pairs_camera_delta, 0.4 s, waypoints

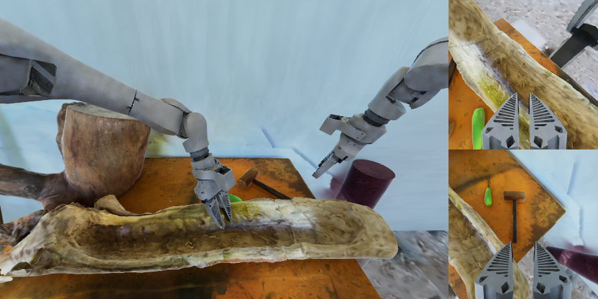R 362 77 621, -17 66 73, 66 -47 58, 59. L 1 241 552, 29 92 26, -65 39 -65, 28. Base. Camera 581, 1 -87 -50

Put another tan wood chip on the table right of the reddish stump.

R: position x=+0 y=+0 z=+0 rotation rx=+0.0 ry=-0.2 rz=+0.2 grip=+1 | L: position x=+2 y=+4 z=+1 rotation rx=+0.3 ry=-0.4 rz=-0.2 grip=-6 | base forward=+0 left=+0 turn_left=+0.0
